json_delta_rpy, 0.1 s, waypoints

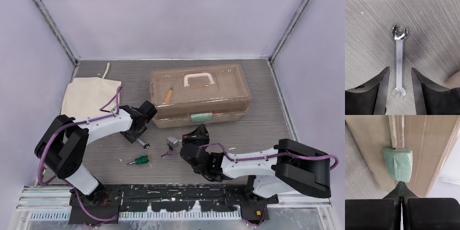R 246 -114 133, 96 9 -28, 28 0 96, 0. L 259 176 36, 34 36 -87, 77 -64 4, 40. Camera -112 -5 864, 49 1 -87, -1 -100 -1

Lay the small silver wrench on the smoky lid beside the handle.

{"right": {"position": {"x": -4.0, "y": -5.9, "z": -9.9}, "rotation": {"roll": -1.1, "pitch": 0.9, "yaw": 0.2}}, "left": {"position": {"x": -3.7, "y": -4.1, "z": -24.6}, "rotation": {"roll": 0.9, "pitch": 1.4, "yaw": 0.3}, "grip": 0.44}}
